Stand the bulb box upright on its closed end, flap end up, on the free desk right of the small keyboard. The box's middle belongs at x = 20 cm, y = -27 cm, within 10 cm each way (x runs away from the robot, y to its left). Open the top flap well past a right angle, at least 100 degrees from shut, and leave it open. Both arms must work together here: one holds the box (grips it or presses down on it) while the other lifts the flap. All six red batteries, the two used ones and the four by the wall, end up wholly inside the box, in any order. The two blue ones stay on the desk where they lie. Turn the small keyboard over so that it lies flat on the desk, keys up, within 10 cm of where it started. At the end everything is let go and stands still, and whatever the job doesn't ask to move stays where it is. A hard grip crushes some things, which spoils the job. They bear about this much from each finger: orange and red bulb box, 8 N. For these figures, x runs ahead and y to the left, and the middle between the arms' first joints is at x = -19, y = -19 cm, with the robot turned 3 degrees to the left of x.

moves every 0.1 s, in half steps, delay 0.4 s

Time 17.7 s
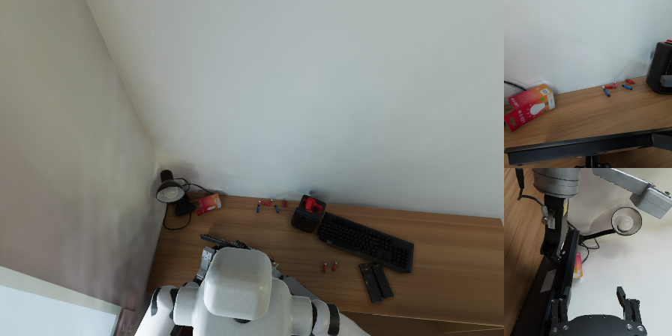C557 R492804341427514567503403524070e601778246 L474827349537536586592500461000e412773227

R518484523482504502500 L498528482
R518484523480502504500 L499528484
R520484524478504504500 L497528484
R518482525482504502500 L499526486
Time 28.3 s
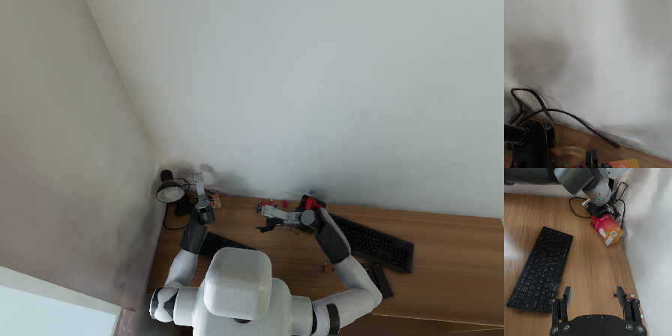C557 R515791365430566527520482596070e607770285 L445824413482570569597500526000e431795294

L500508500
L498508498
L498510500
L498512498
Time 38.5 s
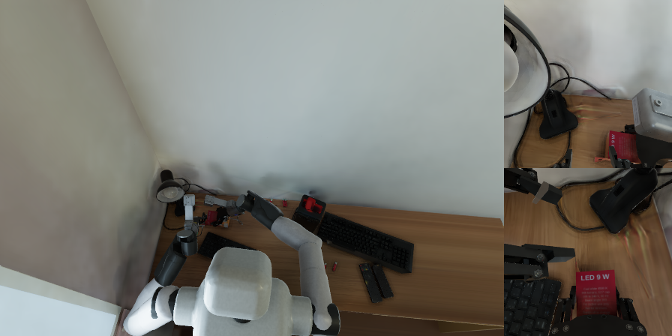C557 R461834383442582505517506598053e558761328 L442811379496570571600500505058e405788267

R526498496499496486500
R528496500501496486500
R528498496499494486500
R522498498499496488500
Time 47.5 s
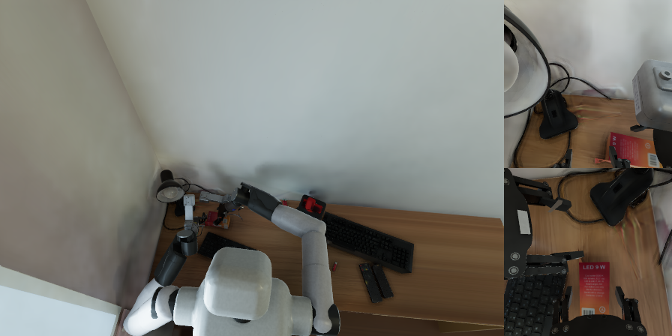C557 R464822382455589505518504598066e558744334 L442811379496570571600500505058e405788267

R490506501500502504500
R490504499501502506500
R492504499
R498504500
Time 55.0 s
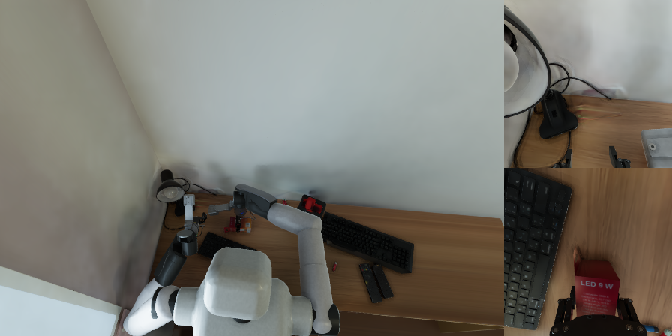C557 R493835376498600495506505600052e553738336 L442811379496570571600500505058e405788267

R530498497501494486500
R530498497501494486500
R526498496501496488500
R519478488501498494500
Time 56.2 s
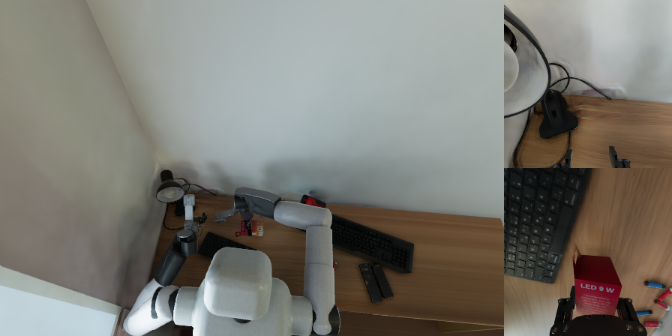C557 R506823367514599495500505600052e560726336 L442811379496570571600500505058e405788267

R498496502
hold
hold
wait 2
R500500500e500498500
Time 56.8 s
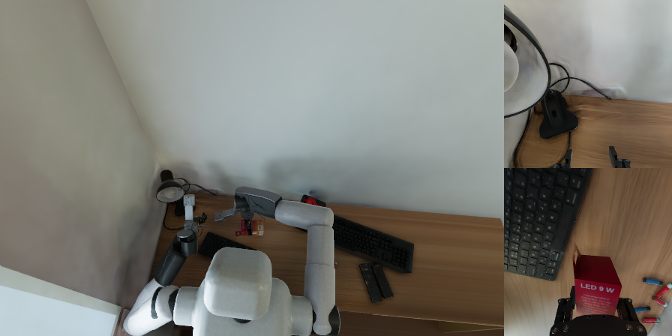C557 R506823368514599495500505600052e561725336 L442811379496570571600500505058e405788267

R502496504502502504500e512496499
R507492509507504509500e528492496
R511488511509506513500e543488492
R513482513511508515500e553486489
R513474515514512519500e561486485
R515468515516514521500e567484480
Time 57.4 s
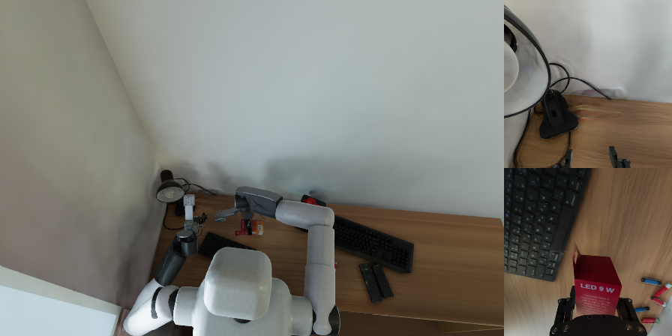C557 R506822368511599497501503600052e564724335 L442811379496570571600500505058e405788267

R519462514516516519500e568484474
R521460512516518519500e568486472
R523458512515518517500e566486468
R525458508515516515500e559488467
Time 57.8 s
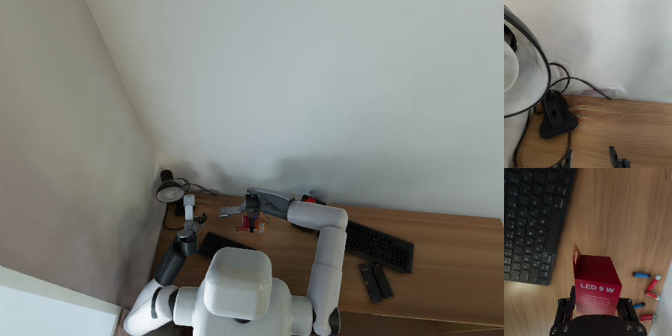C557 R508818371498600507510493599052e575721332 L442811379496570571600500505058e405788267

R523460506515516513500e553490467
R520466502511514511500e544492470
R516474501509510507500e532494477
R512482501506506503500e521496484
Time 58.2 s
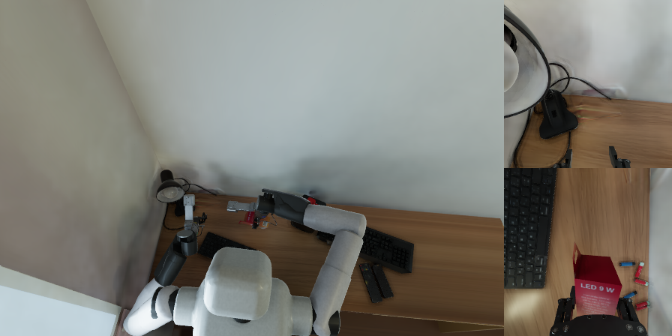C557 R512810373488597519523484596052e587718327 L442811379496570571600500505058e405788267

R506492499e509498493
hold
hold
hold
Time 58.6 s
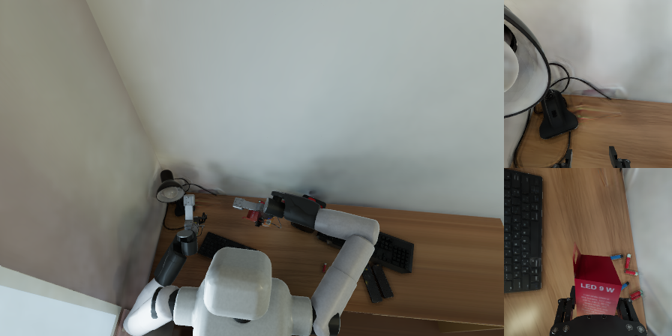C557 R515804374484595526531480593052e594717323 L442811379496570571600500505058e405788267

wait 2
R496502502500500502500e502504500
R489508509505500506500e504514500
R479520518509500511500e506530499
R472532523513498515500e508544499
R464538525516500519500e508558499
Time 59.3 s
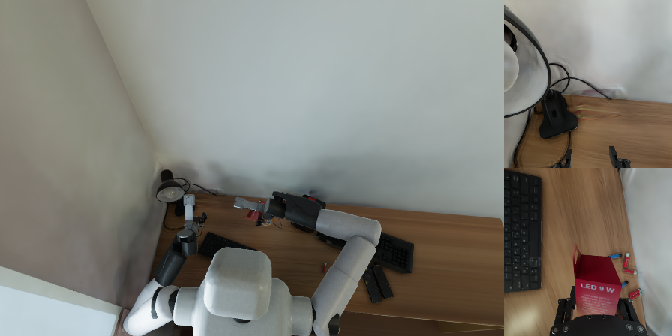C557 R515804374484595527532479593052e595718322 L442811379496570571600500505058e405788267

R460542528518502523500e510570495
R458544528522504526500e511580489
R460544524523508530500e512588481
R465542517523510534500e514594471
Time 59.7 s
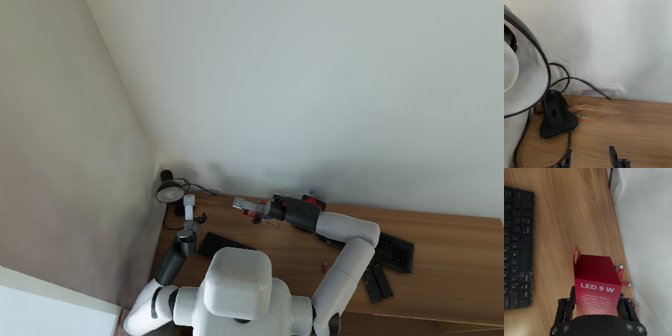C557 R509808380473589537534472590052e596725321 L442811379496570571600500505058e405788267

R475540512525514536500e515596461
R488540503525520536500e512596451
R503536490523524536500e511594441
R518534478521526536500e512590431
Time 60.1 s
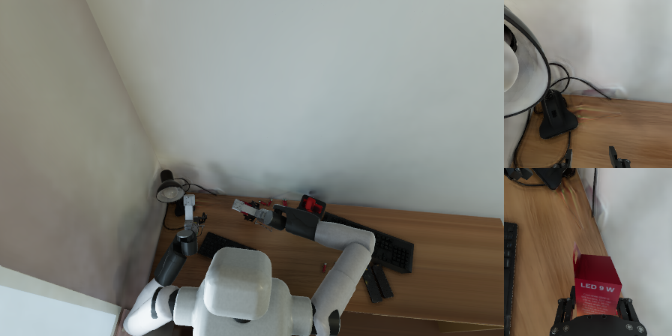C557 R500813388457571556544462581052e598741318 L442811379496570571600500505058e405788267

R535532469519528536500e511582423
R550534456517532537500e511574415
R565534442515534533500e510564409
R572536430511532531500e510554407
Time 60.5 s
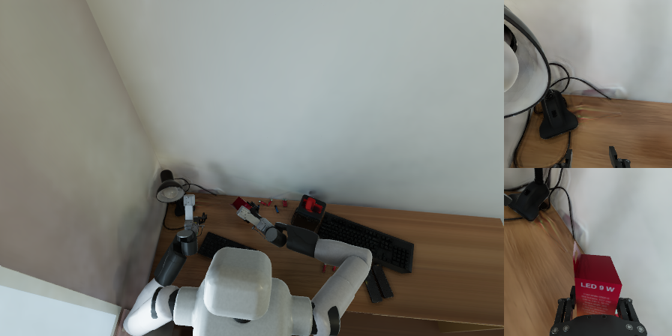C557 R500815390452543577567461563052e600759307 L442811379496570571600500505058e405788267

R579534421509532531500e510542407
R583534415506532528500e508532409
R580534409504530524500e506522411
R576532407502526524500e507514417
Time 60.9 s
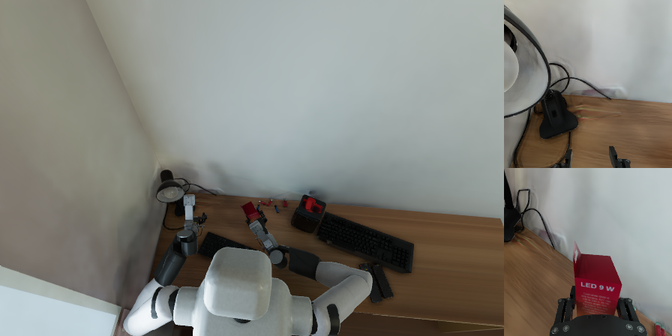C557 R512817381464518591588474540052e603772291 L442811379496570571600500505058e405788267

R570530410500524522500e506506425
R565528416499520516500e504502435
R552524425499516514500e503498446
R543520438497514512500e502498456
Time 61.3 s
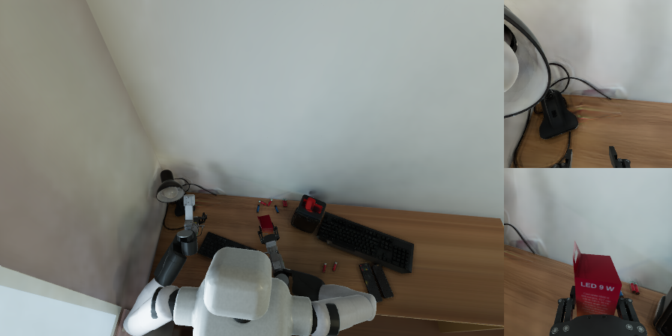C557 R528820365482506598598491518052e604777274 L442811379496570571600500505058e405788267

R530516453497510508500e501496468
R518510470498506504500e502498480
R505506486e499500492
R501504494
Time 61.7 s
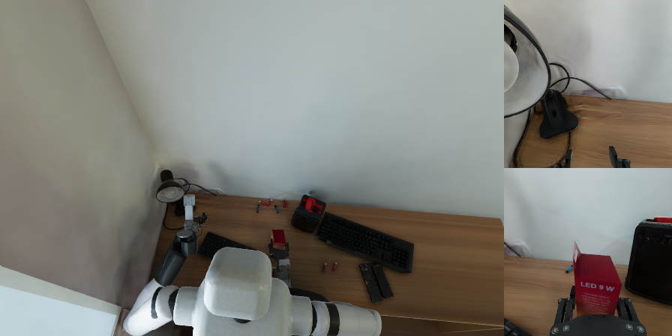C557 R540824351495504600600502505052e605777263 L442811379496570571600500505058e405788267

hold
hold
hold
hold
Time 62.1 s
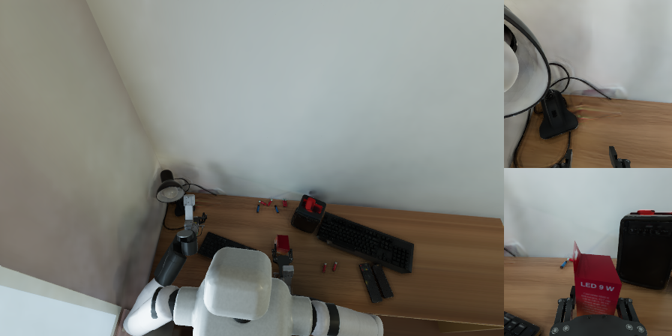C557 R542825347498504600600504502052e605777260 L442811379496570571600500505058e405788267

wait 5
R500504500
R500506500
R498508500
R496506500e489508471
R496506500e487508465
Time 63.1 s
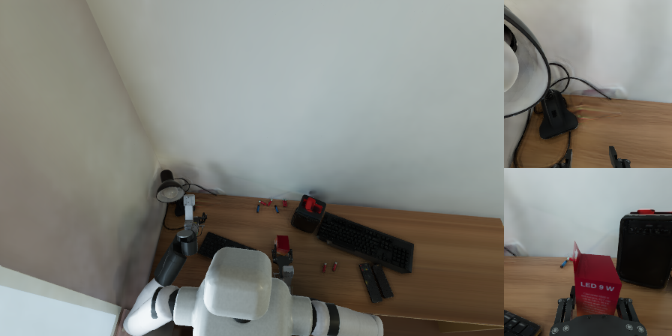C557 R542825347498504600600504502052e605777260 L442811379496570571600500505058e405788267

R504510500
R500508500
R500506502
R500508500e490506479
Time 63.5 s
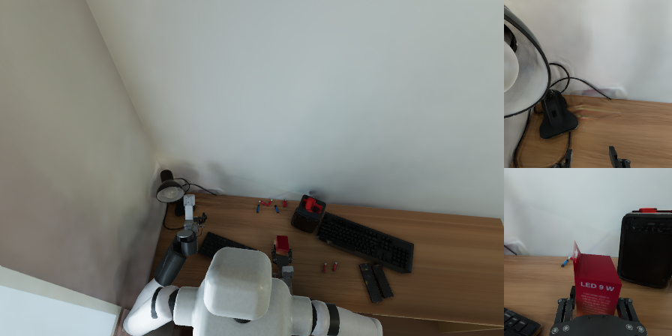C557 R542827347497504600600504503052e604778258 L442811379496570571600500505058e405788267

R500500500
R500500500500500500500
hold
hold
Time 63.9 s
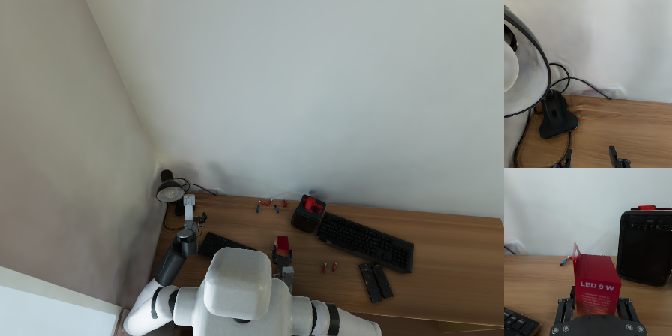C557 R542827347497503600600504503052e603779255 L442811379496570571600500505058e405788267

hold
hold
L508498503500504498500e501500506
L535496511501508494500e503504516
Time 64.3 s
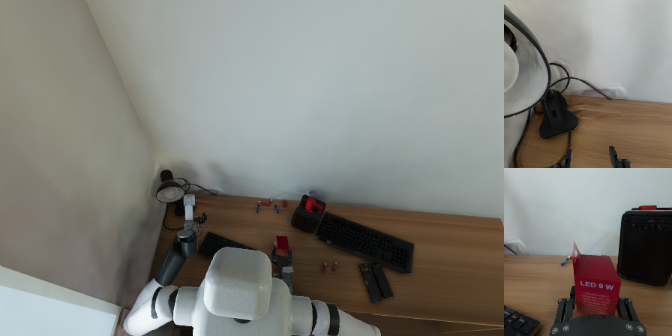C557 R542827347497504600600504503052e602779253 L442811379496570571600500505058e405788267

L570492520503516488500e507506532
L611488527504524482500e512508547
L641478530506532477500e515510561
L671466525508540475500e518506575
L688456516508544475500e521502584
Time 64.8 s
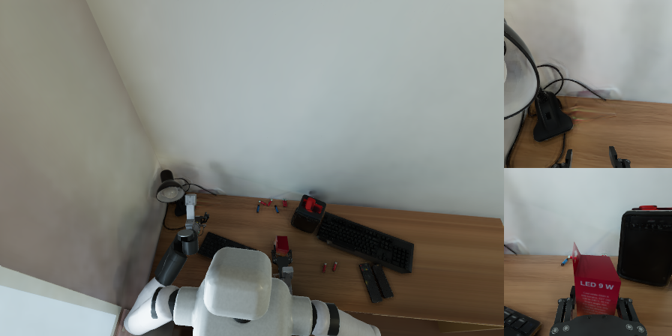C557 R542827347497504600600504503052e602779253 L450810381504570572600496499058e406789271

L705446500510552475500e524496594
L709440482510556477500e525486600
L703440460511560483500e527476606
L694444441511564487500e528464610
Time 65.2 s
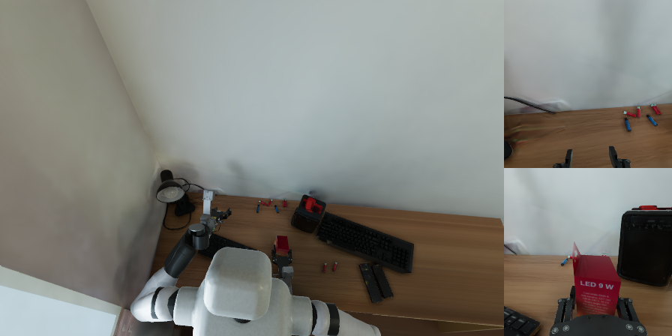C557 R542827347497504600600504503052e602779253 L483805385535563569593479471058e409789284

L674454425511564491500e528452610
L651472413512562497500e527440606
L622490407510560505500e527430602
L591510412509556511500e526420596
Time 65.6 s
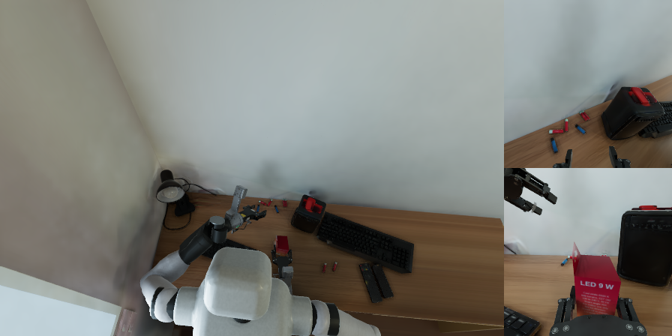C557 R542827347497504600600504503052e602779253 L526793376571551548568469433058e415785304

L560524425509552515500e526412586
L531540439510546519500e522408574
L509546459510540523500e521406562
L488550477510534525500e521408552
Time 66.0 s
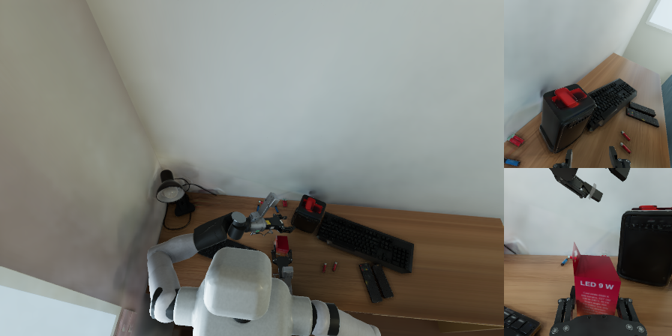C557 R542827347497504600600504503052e602779253 L553791356585550516532474409058e420772324

L473546494510528523500e516412541
L462544507508522523500e513420531
L461536517508516521500e512430523
L466526521506512518500e509442515
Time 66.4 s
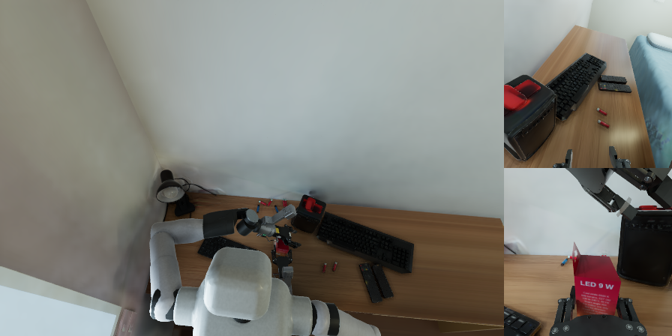C557 R542827347497504600600504503052e602779253 L556800344578562493506481402058e424755337

L471516519503508512500e507456509
L483508515503504508500e505474506
L493504507e502488502
hold
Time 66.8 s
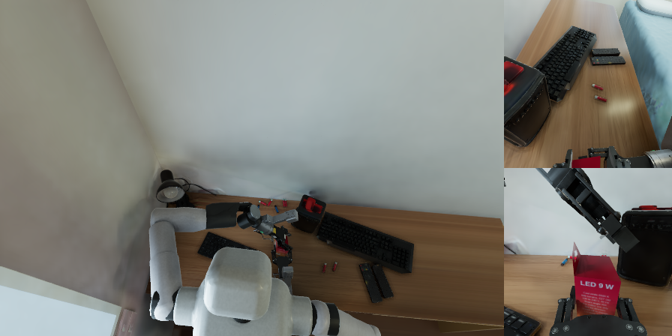C557 R542827347497504600600504503052e602779253 L548808346567573485495485401058e426741342

hold
hold
hold
L500506504
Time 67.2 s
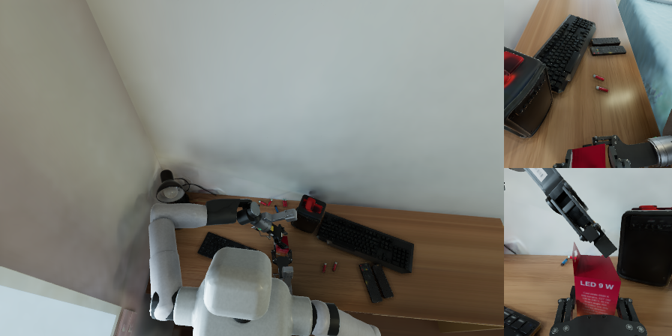C557 R542827347497504600600504503052e602779253 L546809347564575485494485401058e427737343

L501512506
L501516508
L500516504
L498516504
L498516504
L498512504
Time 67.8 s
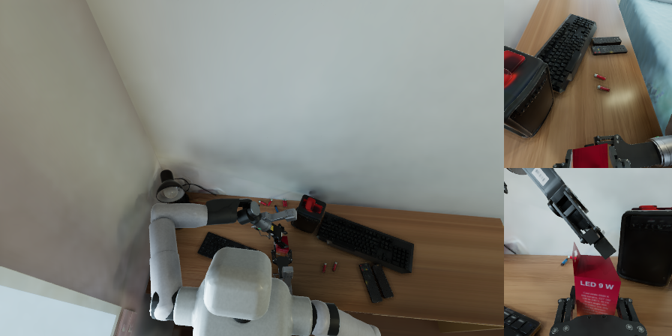C557 R542827347497504600600504503052e602779253 L546811348564575485494486401058e427737343

L500506500
hold
hold
hold
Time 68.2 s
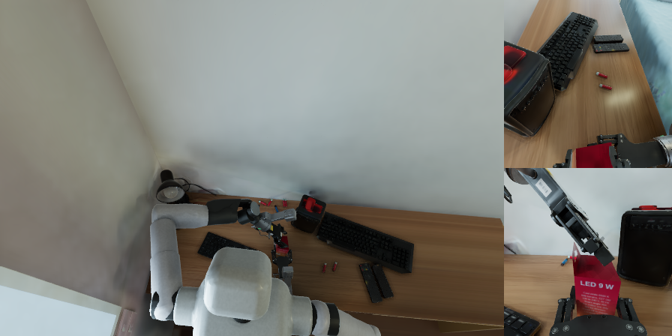C557 R542827347497504600600504503052e602779253 L546813349564575485494486401058e428738343

L500502496
L499502494
L499502492
L499500490
L497500492
L497500492
L497502492
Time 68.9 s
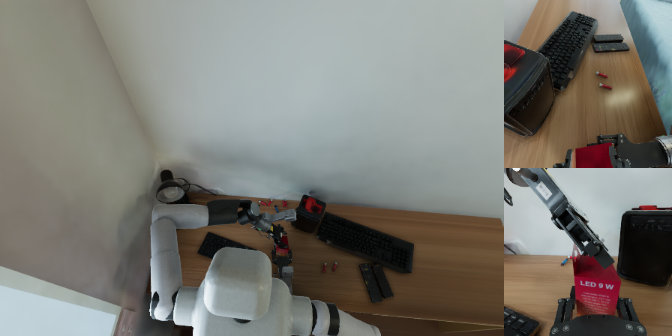C557 R542827347497504600600504503052e602779253 L546813349564575485494486401058e428738343

L499502490
L499500490
L497500490
L497500490
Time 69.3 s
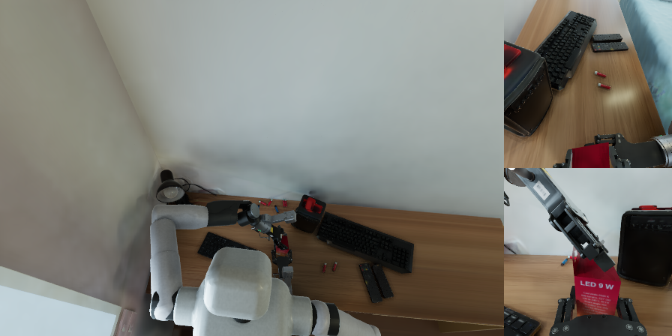C557 R542827347497504600600504503052e602779253 L546813347564575485493486401058e428739343

L497500490
L499500490
L499500490
L499500494
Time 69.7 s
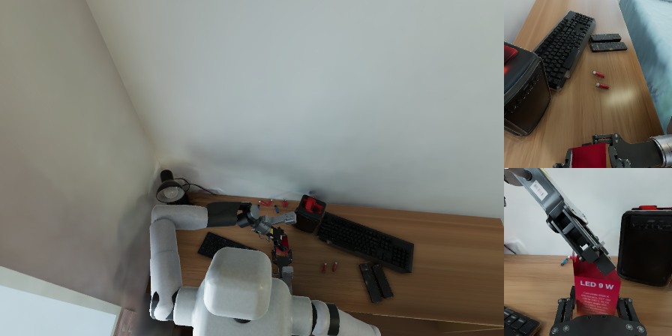C557 R542827347497504600600504503052e602779253 L546814346564575485493486401058e427739343

hold
hold
hold
L499500508
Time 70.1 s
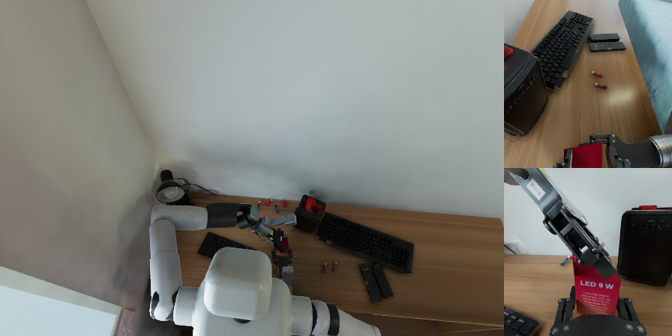C557 R542828347497504600600504503052e602779253 L546814344564575485493486401058e427739343

L501498516
L502498522
L502498522
L502498520
L503498514
L503504508
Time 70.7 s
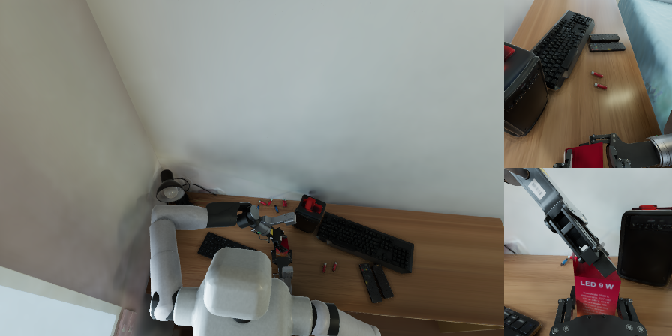C557 R542828347497504600600504503052e602779253 L546814346564575484494485401058e427739343

L500510504
L500508502
L500504500
hold
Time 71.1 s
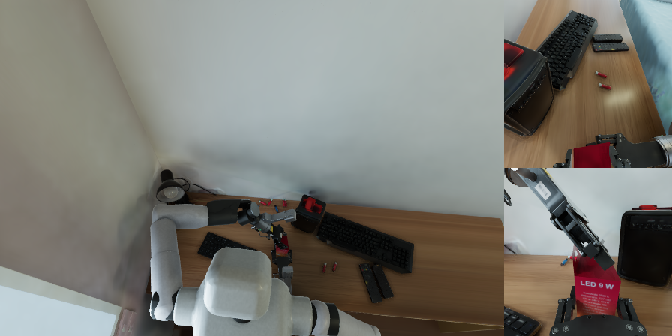C557 R542828347497504600600504503052e602779253 L546814349564575485494485401058e428739343

hold
hold
L500502498
L499502494
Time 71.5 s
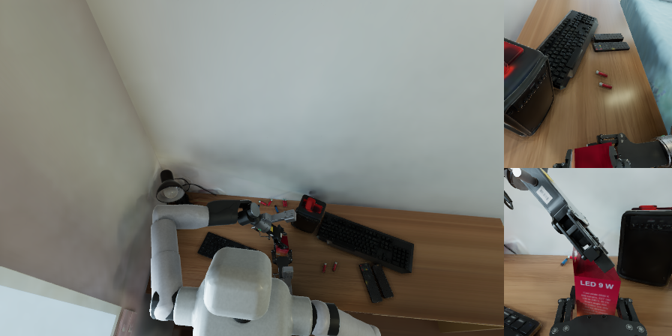C557 R542828347497504600600504503052e602779253 L546815349564575485494486401058e428739343

L499500492
L499500490
L497500492
L497500492
L499500492
L499500490
L499500488
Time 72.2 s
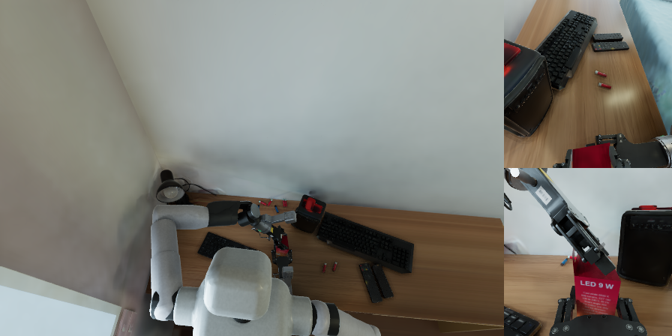C557 R542828347497504600600504503052e602779253 L546815348564575485493486401058e428739343

L500500500
L500500500500500500500
hold
hold
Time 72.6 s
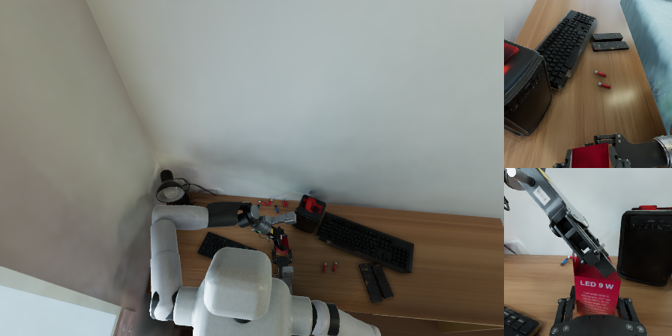C557 R542828347497504600600504503052e602779253 L546815347564575486494487401058e428739343

hold
hold
L498504498
L498508498
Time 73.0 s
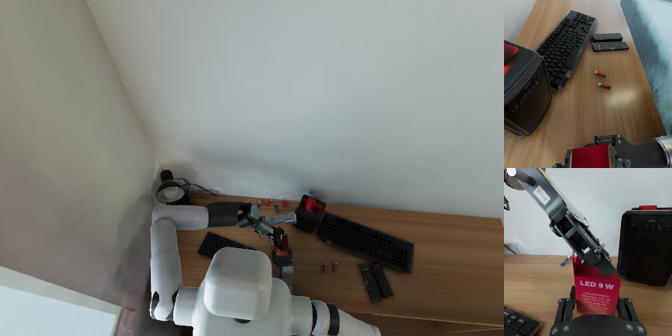C557 R542828347497504600600504503052e602779253 L546815347564575486494487401059e428740343

L498508500
L498508500
L498508498
L498508498
L498510498
L500510498
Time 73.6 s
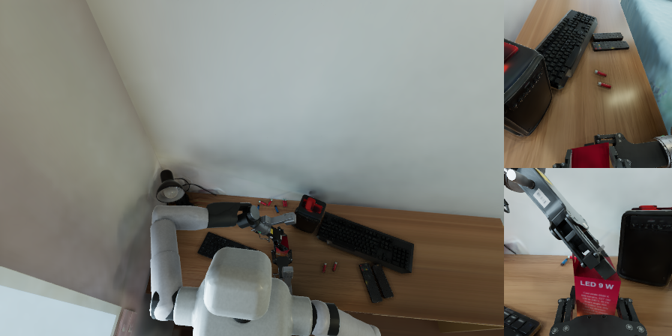C557 R542828347497504600600504503052e602779253 L546816347564575486494487401059e428740343

L500500500
hold
hold
hold
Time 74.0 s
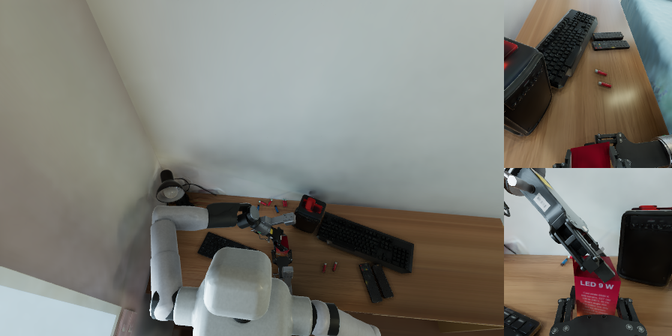C557 R542828347497504600600504503052e602779253 L546816347565575486494487401059e428740343

L500502500
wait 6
L500502502
L500502502500500498495
L500502502500500498495
L498502502500500500495
hold
hold
